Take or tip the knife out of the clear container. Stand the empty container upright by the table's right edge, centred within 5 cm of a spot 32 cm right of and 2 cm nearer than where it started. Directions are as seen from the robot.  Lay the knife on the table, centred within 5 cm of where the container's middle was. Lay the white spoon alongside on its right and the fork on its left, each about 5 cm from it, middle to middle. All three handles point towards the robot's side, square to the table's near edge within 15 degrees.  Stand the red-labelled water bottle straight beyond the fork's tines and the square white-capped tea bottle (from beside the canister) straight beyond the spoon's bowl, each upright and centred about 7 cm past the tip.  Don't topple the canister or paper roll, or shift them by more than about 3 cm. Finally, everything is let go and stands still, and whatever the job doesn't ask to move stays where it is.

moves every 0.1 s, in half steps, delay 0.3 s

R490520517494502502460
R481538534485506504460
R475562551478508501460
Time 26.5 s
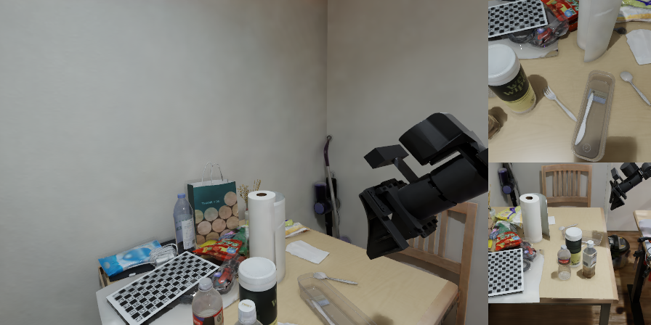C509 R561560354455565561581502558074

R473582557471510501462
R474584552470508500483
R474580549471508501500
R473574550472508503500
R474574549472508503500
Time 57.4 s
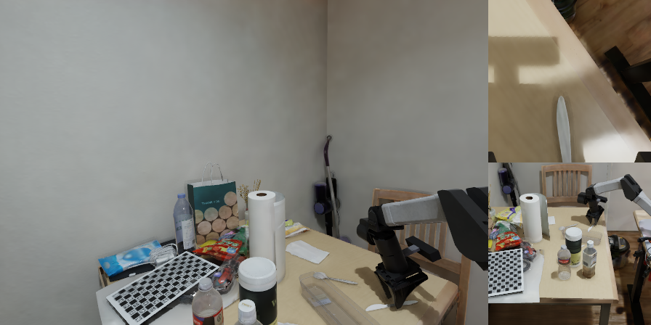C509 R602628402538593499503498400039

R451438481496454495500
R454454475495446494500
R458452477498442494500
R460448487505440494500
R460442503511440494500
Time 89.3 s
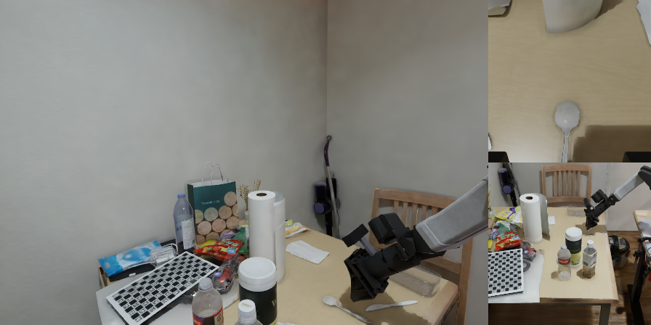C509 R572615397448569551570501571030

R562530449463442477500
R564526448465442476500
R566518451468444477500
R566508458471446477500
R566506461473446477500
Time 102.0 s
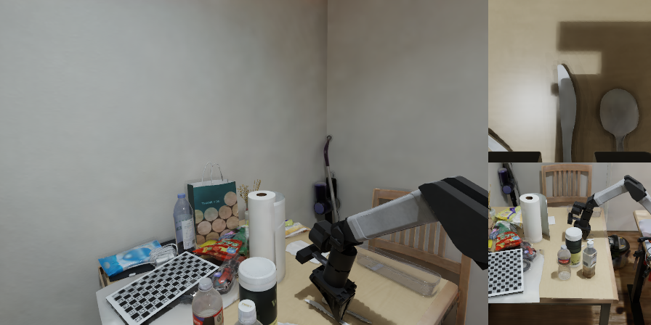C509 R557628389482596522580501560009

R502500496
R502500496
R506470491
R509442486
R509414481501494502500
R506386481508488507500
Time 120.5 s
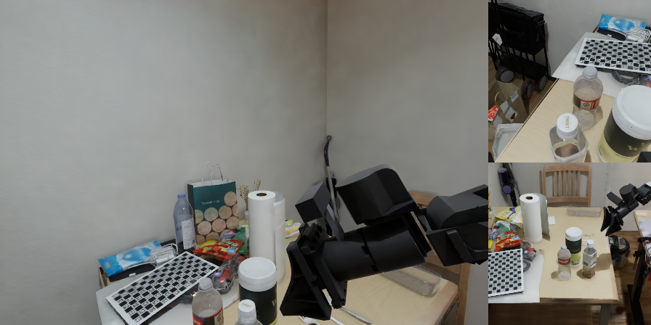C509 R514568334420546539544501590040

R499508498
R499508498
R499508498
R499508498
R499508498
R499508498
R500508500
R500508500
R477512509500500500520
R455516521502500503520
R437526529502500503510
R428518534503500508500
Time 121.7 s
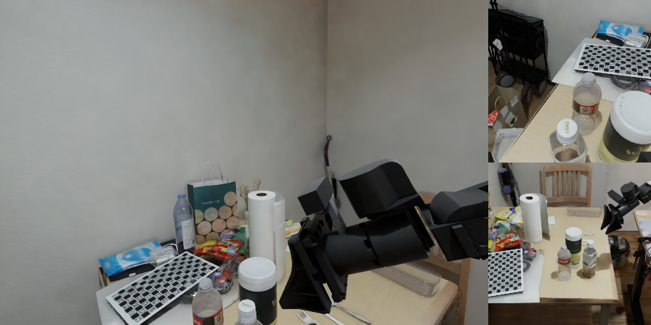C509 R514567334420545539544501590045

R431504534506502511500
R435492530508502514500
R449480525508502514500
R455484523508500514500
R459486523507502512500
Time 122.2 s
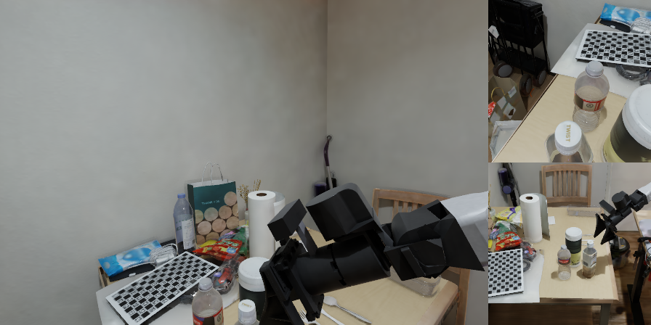C509 R506578338422550537544501590061

R461490521507502512500
R467494519504502509500
R470492517504500509500
R472490516504500509500
R470490517504500509500
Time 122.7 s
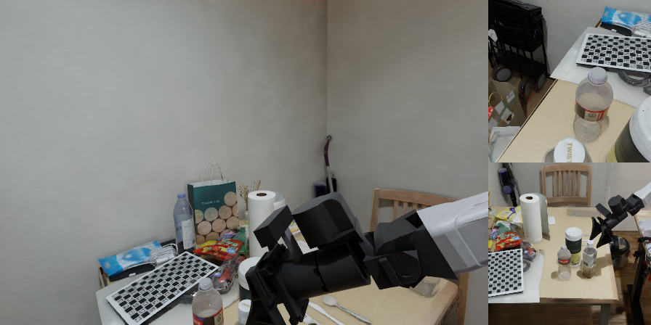C509 R502581340421549538544501590061

R472492516503500508500
R474488515503500508500
R478484514504500509500
R480480513504500509500
R480480513504500509500
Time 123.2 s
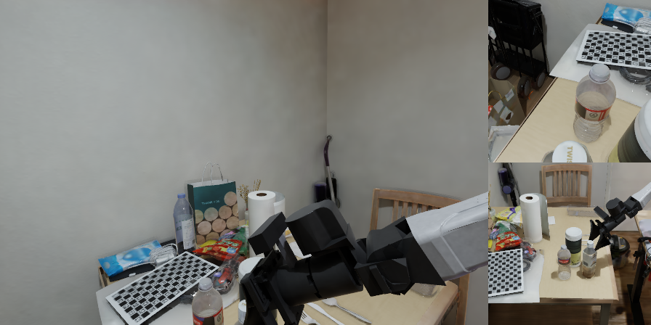C509 R500584340422550538544501590061

R480480513504500509500
R480480513504500509500
R483482510503500508500
R490488507
R496494505
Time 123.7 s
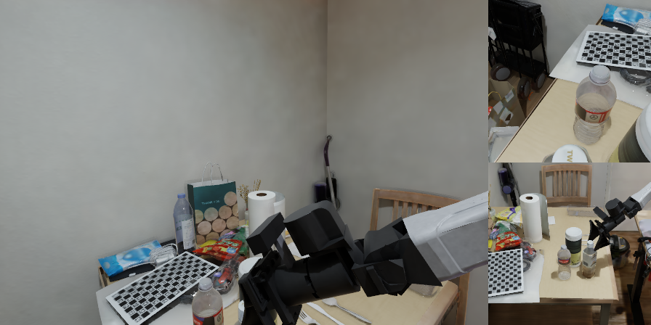C509 R499583341421549538544501590061

hold
hold
hold
hold
hold
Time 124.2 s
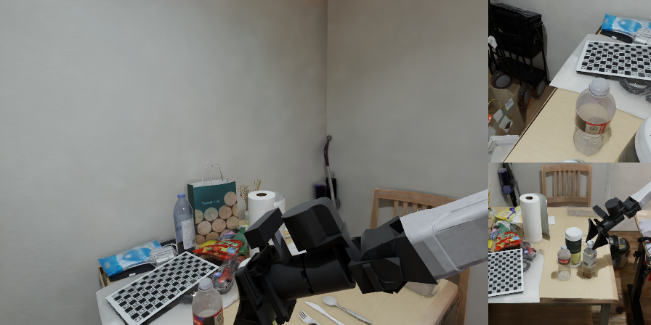C509 R497581342420546539544501590061

hold
R502502499500500500460
R502502499500500500460
R502502499500500500460
R502502499500500500472
R500502500500500500473
R500502500500500500473
R509486496497500492490
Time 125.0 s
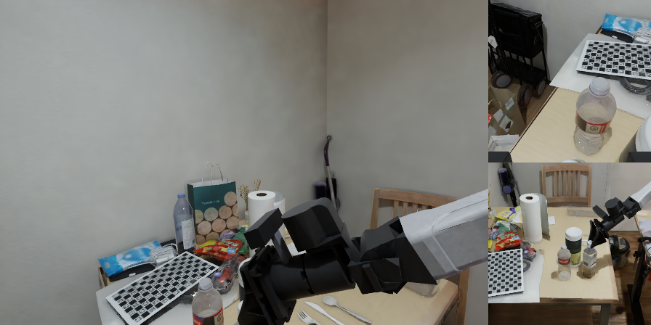C509 R497581342420546539544501590028

R520470490494502485490
R524430495495504486490
R523392501498506494490
R550398503500514500490
R582418499501522502490
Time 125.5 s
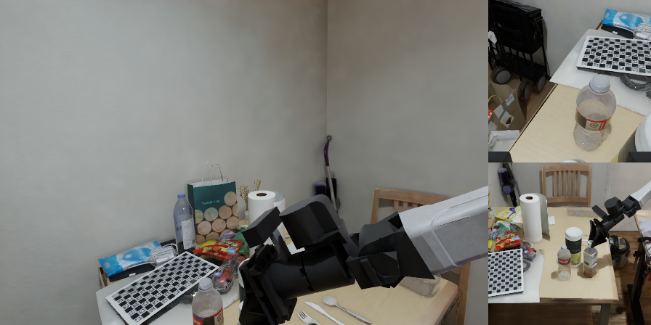C509 R498581341422549538544501590028

R604442495500526500490
R613466508500526497490
R615486521498528494490
R610500528497526492490
R603500538497526492490
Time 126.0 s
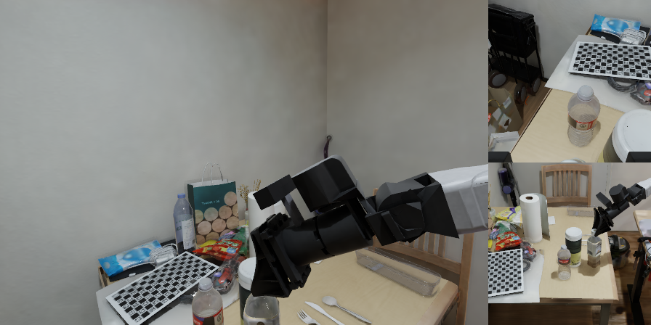C509 R505567341424549543550501587028

R595494547498524497490
R585486551500522500490
R577486557501520502490
R567486560501518502490
R559486563501516502490
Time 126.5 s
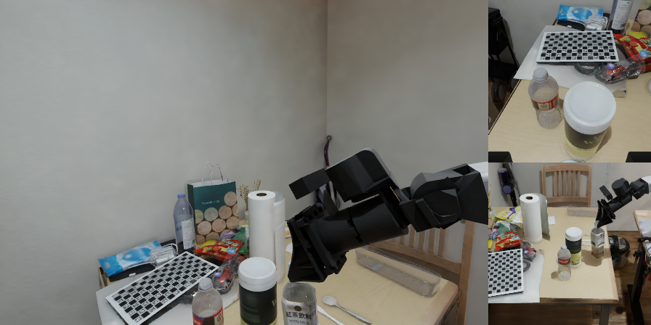C509 R522567350433552553563501578028

R540486537501508502490
R529486543503506500490
R520486555504504502490
R521484572504506502490
R517480560505506504490
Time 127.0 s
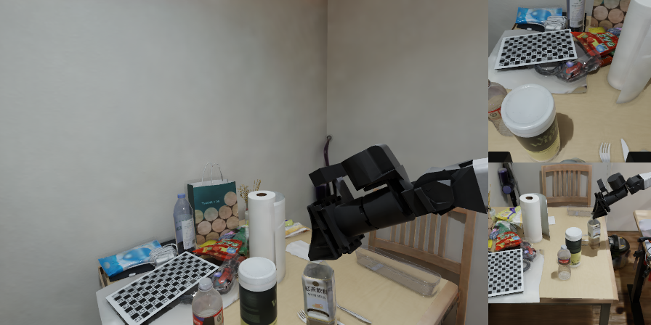C509 R533567363442552563574501567028

R513472565508506504490
R507468570509504506490
R506466585509506506490
R506468565509504506490
R508470568511504504490
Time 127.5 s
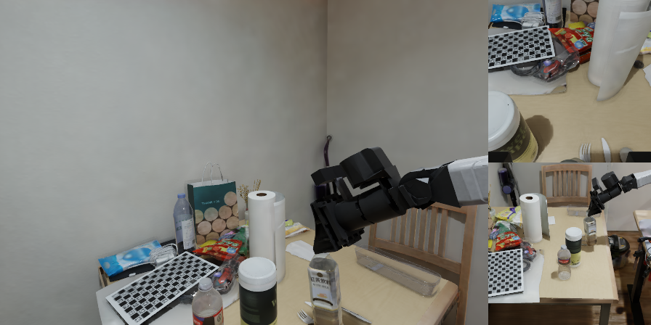C509 R539569375448554566579501561028

R504470572511504504490
R501468589511506504490
R505470598511508504490
R508472598511508504490
R506474592508506504490
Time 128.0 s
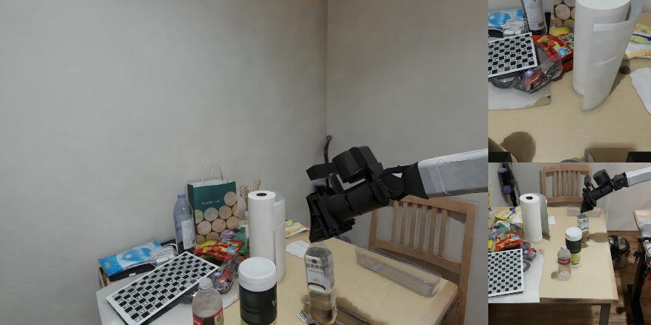C509 R541570389452554569583501556028

R504474589508506504490
R503474588508504504490
R503478585507506502490
R503482555
R504488549504502499490
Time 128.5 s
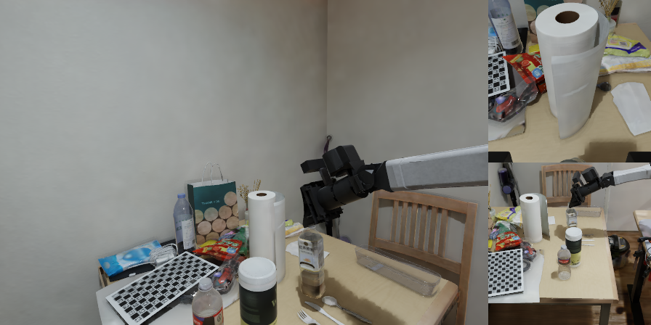C509 R542569409457550575587502549028

R503494545504502499490
R502492553506502501490
R507492550507502502490
R509490533
R509492518
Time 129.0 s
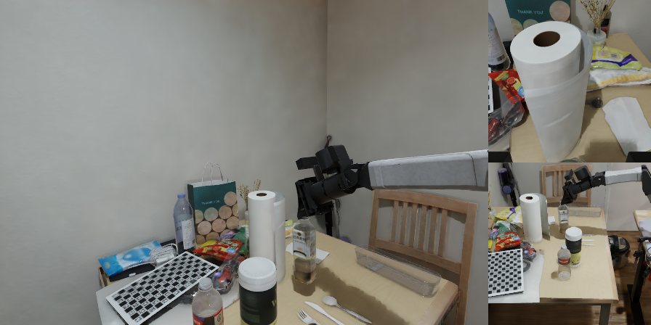C509 R541569422459547578589502546028

R503492510506500501490
R499494508
R499498508506498501490
R499504508
R499510508
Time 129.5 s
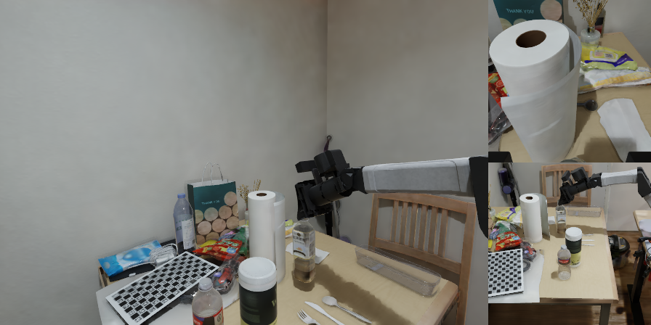C509 R542572427461547579590502544028

R499514508503498500490
R500514507
R500508507
R500500507
R502496506
R500496507
R500496507
